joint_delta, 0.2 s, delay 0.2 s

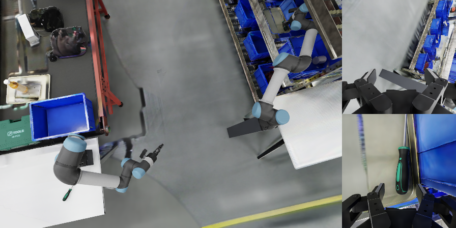R joints -213 -19 19 -106 -94 -30, 861 -1282 219, 18 -21 -96, -9 -98 20, 56. L joints 61 -60 104 -157 -44 -149, -47 129 273, 49 -59 -64, 41 -49 77, 85. Camera -89 52 1650, 21 -4 -98, -19 -98 0

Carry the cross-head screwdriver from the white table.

R501492497509499501501 L500500500500500500501
